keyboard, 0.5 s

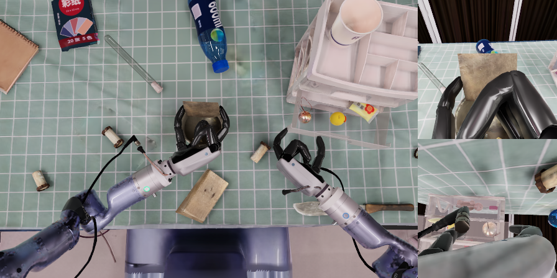R 200 716 88, 26 45 85, -96 7 25, 66, tips -1 85 132, -11 139 147, -13 78 80, -33 85 79, -50 86 72. L -31 655 135, 3 30 95, 100 0 -3, 73, tips 19 82 134, 34 143 146, 29 86 80, 43 86 70, 61 88 61. Camera 801, -2 99 11, 100 2 0

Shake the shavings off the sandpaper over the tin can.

R> x46 L> a2 f10 w2 x10
